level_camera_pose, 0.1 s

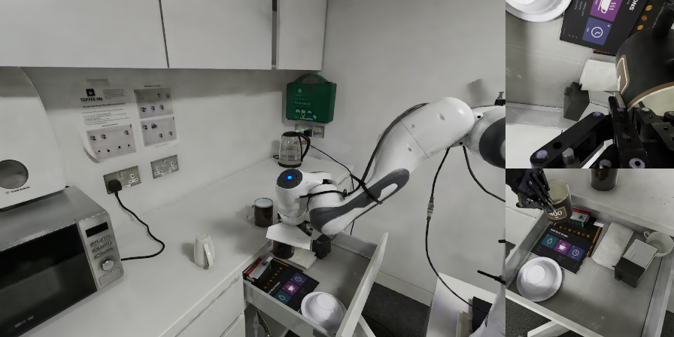R 146 565 749, 15 90 42, -92 -3 39, 7. Camera 612, -1 36 93, 100 2 0
R537641437515590542408497539007

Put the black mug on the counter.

R529623438507591542401500517000
